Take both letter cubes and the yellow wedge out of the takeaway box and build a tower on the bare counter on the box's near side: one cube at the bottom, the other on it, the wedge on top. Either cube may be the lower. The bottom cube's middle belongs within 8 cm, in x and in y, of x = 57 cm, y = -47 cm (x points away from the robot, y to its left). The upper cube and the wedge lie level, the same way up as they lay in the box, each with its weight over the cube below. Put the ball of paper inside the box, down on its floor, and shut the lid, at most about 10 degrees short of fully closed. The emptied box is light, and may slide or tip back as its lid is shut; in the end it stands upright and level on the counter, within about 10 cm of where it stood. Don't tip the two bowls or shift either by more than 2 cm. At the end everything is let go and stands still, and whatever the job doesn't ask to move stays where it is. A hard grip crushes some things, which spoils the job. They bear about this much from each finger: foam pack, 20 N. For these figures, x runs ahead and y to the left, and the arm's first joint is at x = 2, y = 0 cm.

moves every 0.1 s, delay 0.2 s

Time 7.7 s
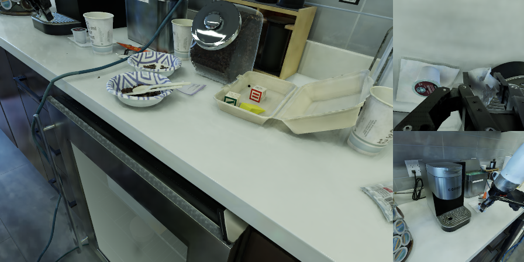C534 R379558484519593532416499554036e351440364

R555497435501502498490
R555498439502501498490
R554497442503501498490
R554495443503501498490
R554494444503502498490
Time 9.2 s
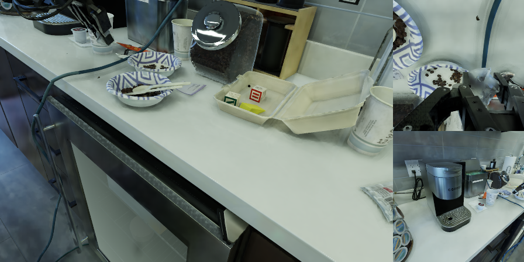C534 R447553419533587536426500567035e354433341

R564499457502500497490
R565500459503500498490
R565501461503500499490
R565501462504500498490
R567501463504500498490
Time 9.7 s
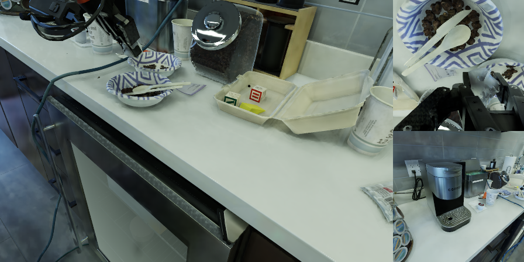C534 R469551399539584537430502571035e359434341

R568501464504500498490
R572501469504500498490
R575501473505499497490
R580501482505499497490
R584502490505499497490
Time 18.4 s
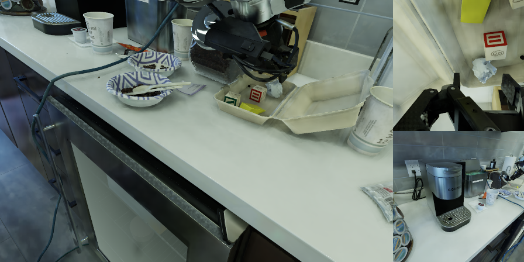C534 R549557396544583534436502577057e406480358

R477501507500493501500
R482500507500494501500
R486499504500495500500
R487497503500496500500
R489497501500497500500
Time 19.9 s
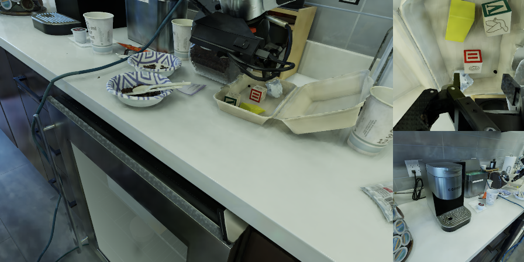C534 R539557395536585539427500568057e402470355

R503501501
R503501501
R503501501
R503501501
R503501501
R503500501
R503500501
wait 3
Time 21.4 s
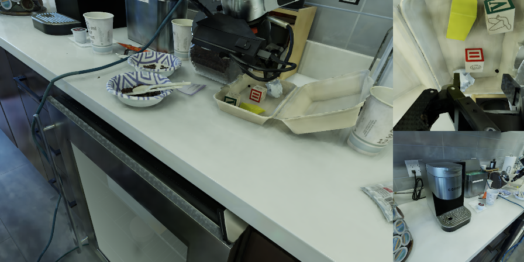C534 R540557395536585539427500568057e403472355

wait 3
R502505503500499500500
R506510506500497500500
R510516509500497500500
R514521512500496500500
R514524514500496500500
R514524515501497501500
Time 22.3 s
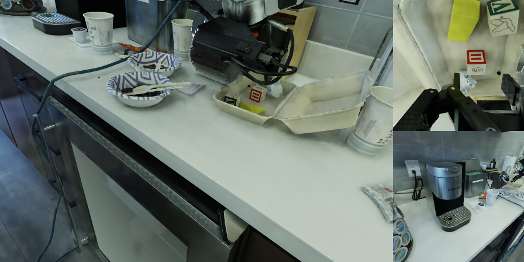C534 R541559396536585538426501568057e404474355

R511518513
R509514512
R508511510
R506509510
R505508509
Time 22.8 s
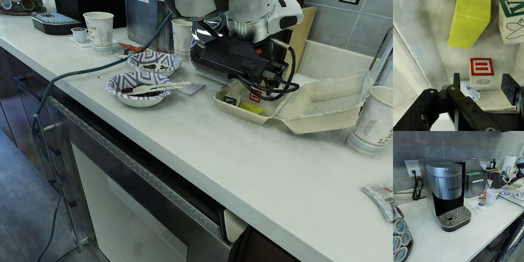C534 R544568399536585538425501567057e408483356

R504508508
R503508508
R502508508
R502508508
R501506506
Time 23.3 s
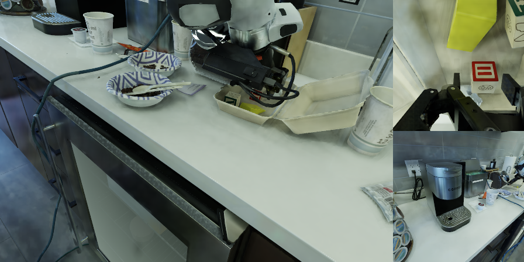C534 R546571401536585538425501567057e409487357

R501503505
R501500504
R501499504
R500498504
R500499504
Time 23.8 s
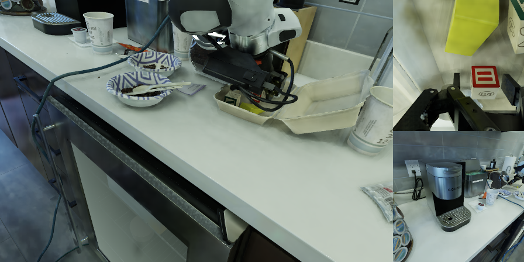C534 R546573401535585538425501566057e410489357

R500499503
hold
hold
hold
hold
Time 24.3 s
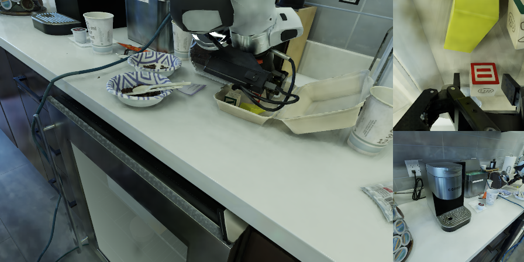C534 R546573402535585540425500566057e411489356

hold
hold
hold
R499500500500500500460
R499500500500500500460
R499500500500500500460
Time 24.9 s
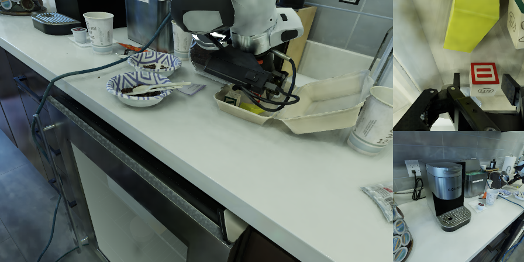C534 R546573402534585540425499566057e411490356

R499500500500500500460
R499500500500500500467
R499500500499500500471
R499500500499500500471
R499500500500500500471
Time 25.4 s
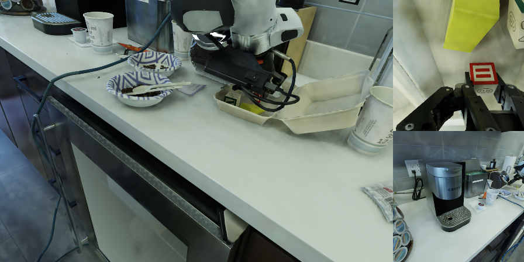C534 R546573402534585540425499566030e411489356

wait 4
R498488499
R496475499
R490455492500502500490
R484439485499504500490
R470445465499510501490
R458458448499516502490
R449477434499522502490
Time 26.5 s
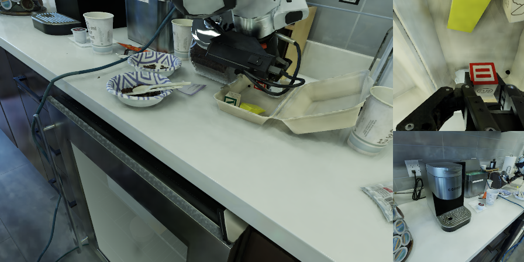C534 R547562402537584540426501567030e408483356

R443491427499525502490
R439498425500526502490
R438500426501526501490
R438498427501527501490
R440496427501527500490
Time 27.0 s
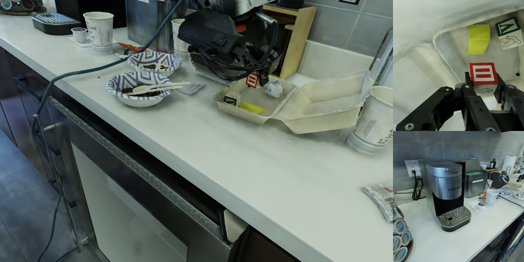C534 R536555379545585527446501584030e397462353

R443495432502526500490
R446495436502524500490
R455504448502519499490
R463512459501515499490
R475523475501510499490
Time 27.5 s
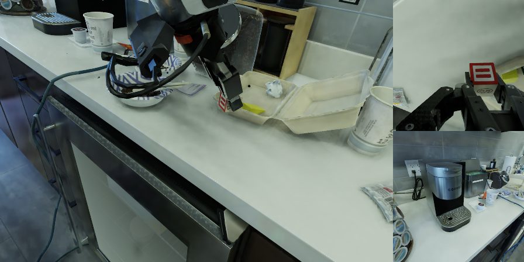C534 R520556354550586512475501597030e386450350

R485530485501507499490
R493528493501504498490
R499525494499501497490
R503520493499500497490
R504516492499500497490
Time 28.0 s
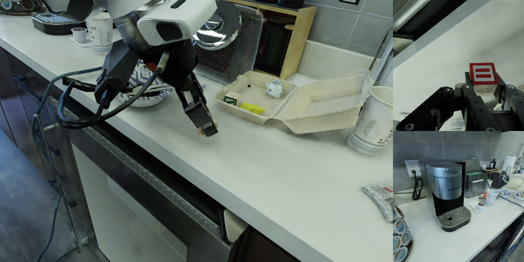C534 R511566347550586509485499599030e385449348

R506508493499500497490
R508502493499500497490
R509498494499500497490
R509497495499500497490
R509497494499500497490
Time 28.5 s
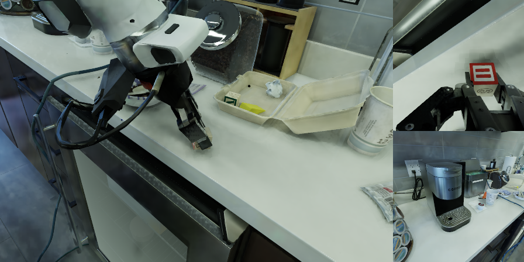C534 R510572347550586509485499599030e388451347

R508497494499500497490
R507498495
R505499496
R503500498
hold
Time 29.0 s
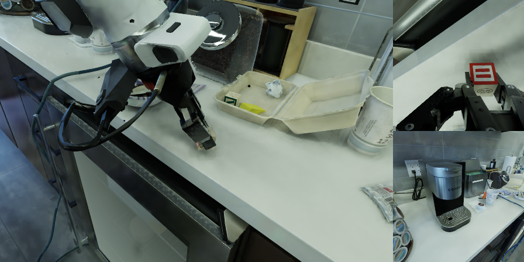C534 R511571346552585508485499599030e389451347

hold
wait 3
R500502500
R500503500
R500506500
R500508500
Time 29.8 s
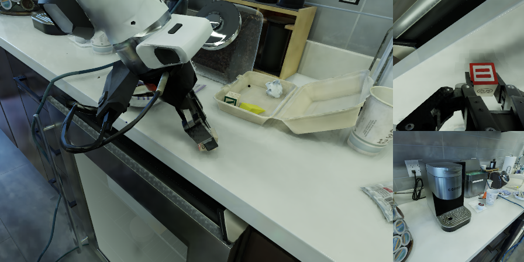C534 R512571346552585508485500599030e389452347

R501507499
R501505499
R501502499499500500528
R501500500500500500528
R501500500500500500528
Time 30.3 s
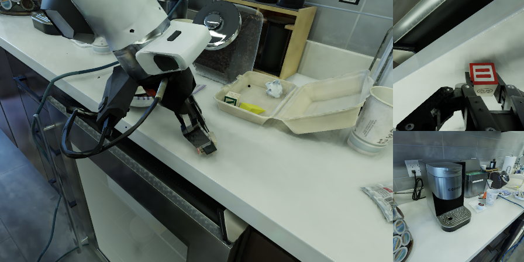C534 R512573346552585508485500599030e390453347

R501500500500500500520
R500500500500500500510
hold
hold
hold
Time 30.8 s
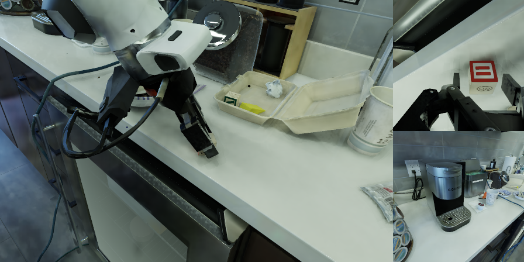C534 R512573346552585508485500599057e390453347

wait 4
R500489500
R500477500
R500465502500501500500
R498455505
R496457520502506504500
R494463531503511506500
R494476548503518508493
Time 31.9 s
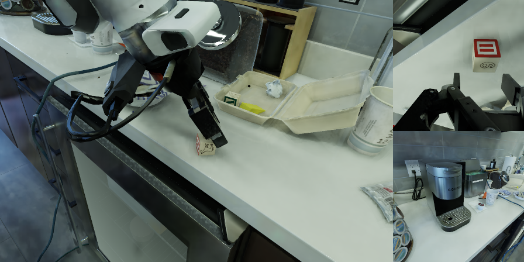C534 R515565345555584506486503599057e387451350

R498488560503524509493
R504495567502528509495
R512498567500530509500
R518499563498531509500
R521498559497531508500
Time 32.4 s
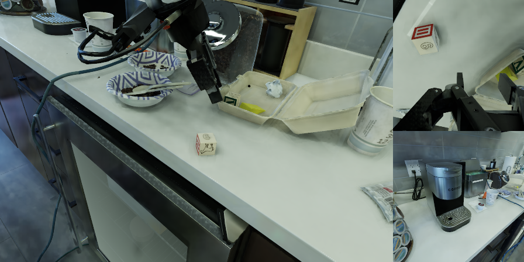C534 R514556366547588500508495600050e380452363

R521497548496528507500
R519496539495524505500
R515495524495518504500
R512494514495514503500
R508494503496510502500
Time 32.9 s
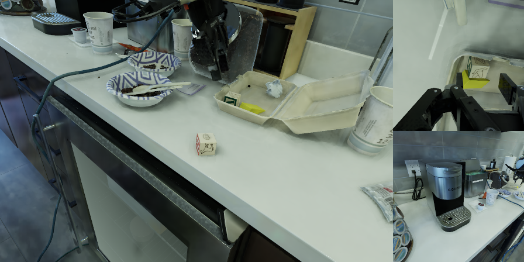C534 R519557390536593489538496592051e381466379

R506493496496507501500
R503493493497505501500
R500493493497504501500
R498493494497504501500
R497493494497504501500
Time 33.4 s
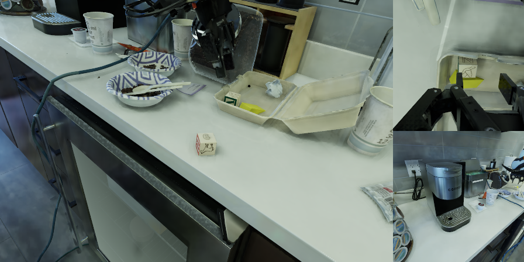C534 R522557393534593485545498589051e384472382

R498493496498503501500
R498496498
R498498499
hold
hold
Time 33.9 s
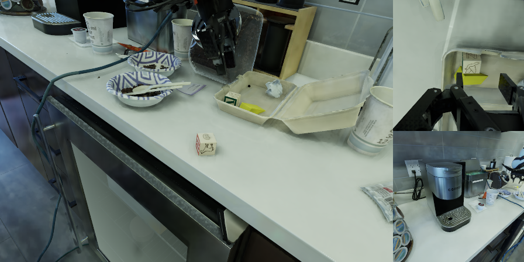C534 R522555392533593482548500588051e384472381

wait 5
R502508496
R504516493
R507524492
R511529491
R513530494
R514527498503498499500
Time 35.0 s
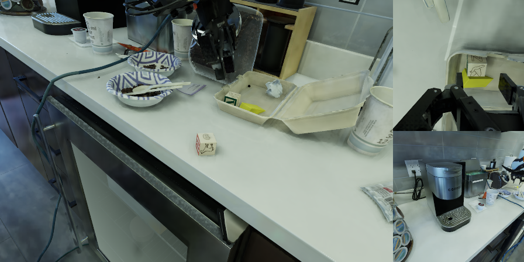C534 R521559390532593480548503587051e385474382

R513519503503498498500
R511510506504498498500
R510504508504498498500
R509502509505498499500
R511507508505498499500
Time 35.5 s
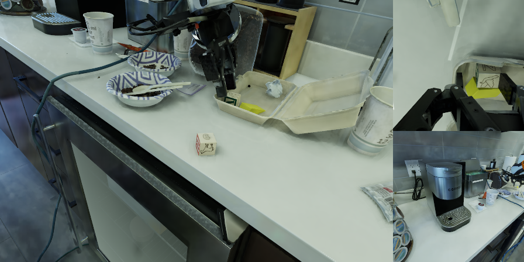C534 R523566386531592478549505587051e388478382

R511511506505498499500
R511514503503498499500
R510512502502498499500
R510512503502498499500
R509511504502497499500
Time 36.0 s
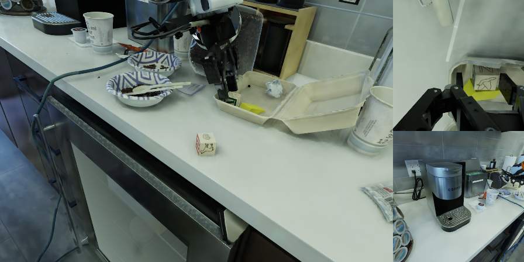C534 R524568387531593479549503587051e389479381

R509512503503498499500
R509512502503498499500
R508510502502498499500
R507508502502498500500
R506505504502498500500
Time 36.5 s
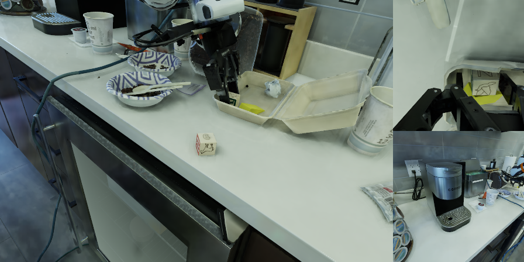C534 R526571387532593480549502587051e390481381

R505504504502498500500
R505503504503498500500
R504503504503498500500
R504502503502498500500
R503501502
